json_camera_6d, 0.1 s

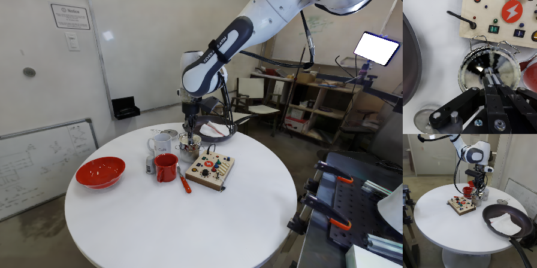R -50 9 788, -5 89 46, -30 43 -85, 3. Camera 498, 5 -88 -47
{"arm": {"position": [-0.050, 0.009, 0.788], "rotation": [0.952, 0.180, -0.250, -0.304, 0.429, -0.850], "gripper": 0.003}}

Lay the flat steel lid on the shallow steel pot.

{"arm": {"position": [-0.050, 0.010, 0.787], "rotation": [0.951, 0.177, -0.252, -0.305, 0.427, -0.851], "gripper": 0.000}}
